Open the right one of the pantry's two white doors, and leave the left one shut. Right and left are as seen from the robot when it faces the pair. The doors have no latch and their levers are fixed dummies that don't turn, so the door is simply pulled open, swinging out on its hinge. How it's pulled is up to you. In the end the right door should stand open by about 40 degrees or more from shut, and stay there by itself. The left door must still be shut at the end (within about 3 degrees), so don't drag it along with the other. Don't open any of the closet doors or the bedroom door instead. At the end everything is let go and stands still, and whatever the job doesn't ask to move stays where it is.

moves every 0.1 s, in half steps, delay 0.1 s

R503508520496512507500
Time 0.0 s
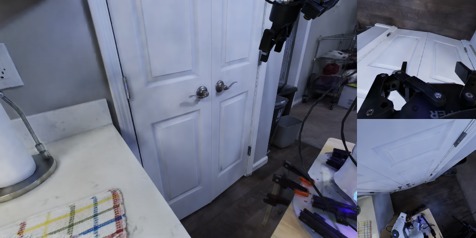C526 R578529406501594533423522440087e654465291

R503516540492522514500
R506528573487538523491
R506538600483548529491
R508546623483556530488
R506550639482558532495
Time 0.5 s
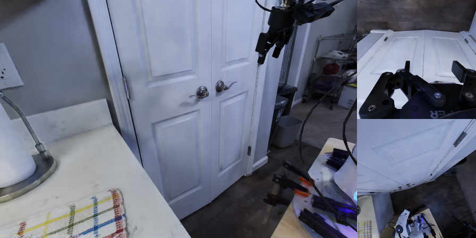C526 R580534416494596528411508456077e648460298

R503552647482560532491
R502554651485560531495
R500556652487560532491
R499556654491560533495
R499558654494560534491
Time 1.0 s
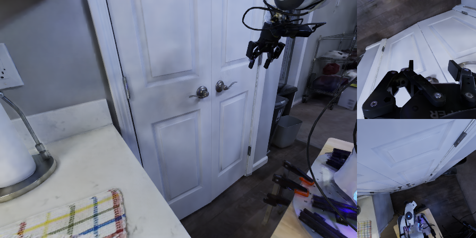C526 R581543438484596525402487487064e637450316

R499560654496560534495
R498562651498558535492
R494564650500558537495
R488564640502556538492
R484564633503552538495
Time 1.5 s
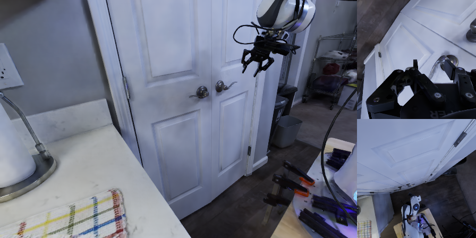C526 R581556464470590532413460528051e624447342

R485558616506550537500
R485552604508548538500
R484542585510546538500
R486532571512546539500
R488520555511540534500
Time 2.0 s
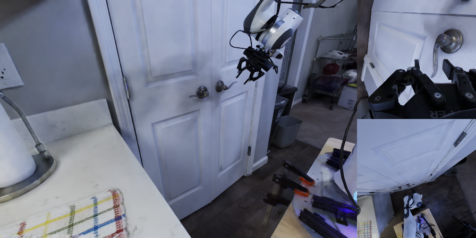C526 R578565478460580545437441550048e614450357

R492512543510536530500
R498502535507522519500
R503496526506512508500
R504494522505506504500
R503492518504504501500
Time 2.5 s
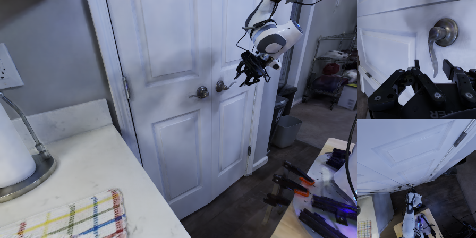C526 R576568483457572554457430557048e610452363

R504494516
R504496514
R505498512
R504500507
R503500503
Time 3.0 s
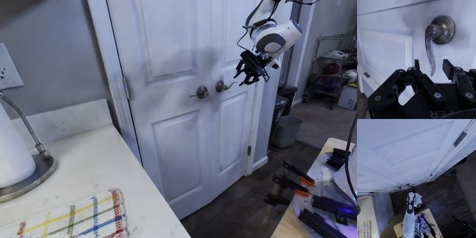C526 R576567484457571556458429557048e610452363

R502500501
hold
hold
hold
R488512513
R478524527
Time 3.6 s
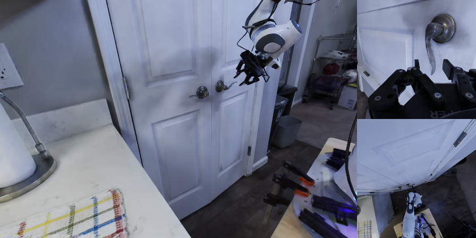C526 R576567485457571556457430557048e609453365

R468536539
R464546544
R469544541
R475536535502500499500
R482524526502500501460
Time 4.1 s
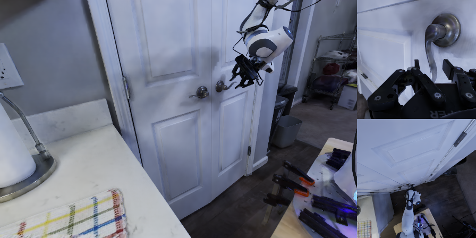C526 R572573490458571556457430557048e606456370

R487512517502500501460
R490504512502498501460
R492498506502498501465
R496502501500498500474
R497504497499500502479
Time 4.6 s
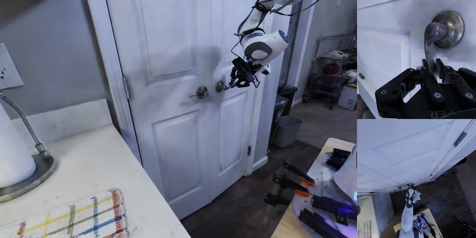C526 R570575493458570557457429556021e604459373

R506504487498496501479
R515504477498490501479
R538504457498480501490
R558504436498470501490
R561504432498474501490
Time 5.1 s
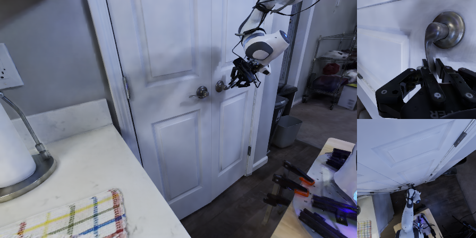C526 R571575492454570555453428552019e605458372

R580506419496474501490
R593506415494472500490
R603506409494468500490
R591506424494476500490
R596506428494476498490
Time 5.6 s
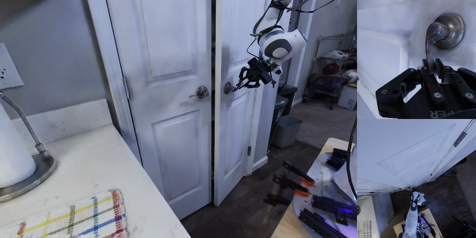C526 R580575484445569546445428543019e611454368

R601506431494476498490
R610506430494472498490
R596506442494480498490
R601506446494480498490
R606506450494478498490
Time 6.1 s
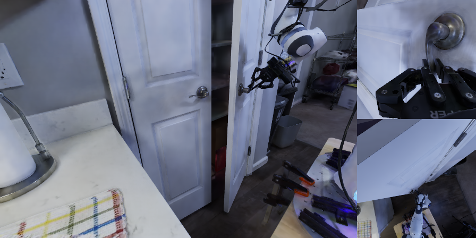C526 R593575474437569535438428531019e619452365

R615506448494474498490
R600506458494482498490
R602506463494480498490
R605506468494478498490
R611506470492474498490
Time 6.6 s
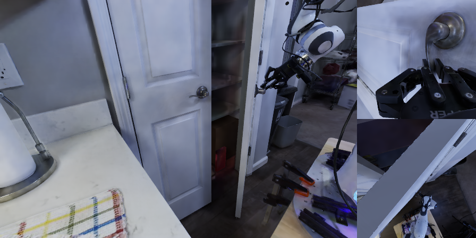C526 R606575468433569526434428520019e623452365

R593506475492480498490
R597508480492478498490
R601508483492476498490
R591508487490480499490
R590508491490480497490
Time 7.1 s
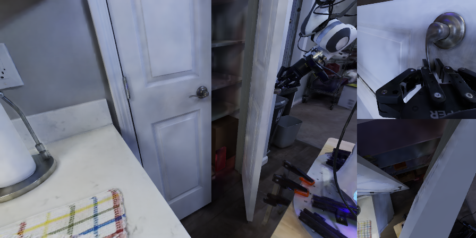C526 R622574465429569513431428507019e627454371

R585508493490482497490
R572508496490486497490
R561508497490490497490
R546508499491496495529
R538506498491500495529
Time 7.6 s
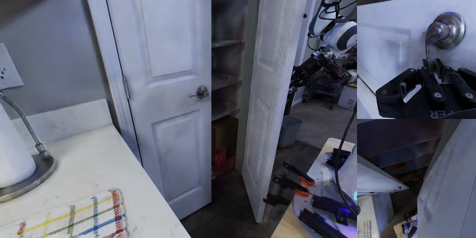C526 R630574464428569506431428501019e629457376

R534504499491502495529
R527500493490500497520
R532480489490500497511
R542462483490498499500
R561440478490498499522
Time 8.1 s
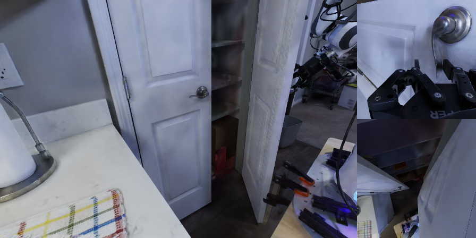C526 R636574467430571508429429501048e630458378

R572424473489498501522
R567426471489498501536
R557430469489498501527
R532452470487498501518
R513470468487498501509
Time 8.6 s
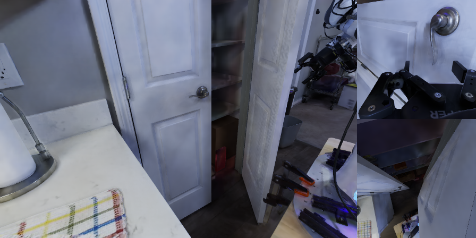C526 R648563467429570509430429500087e633458376

R503484470488498499500
R498488470488496499500
R498488470488498499500
R498488470487498501500
R497488474490498499500
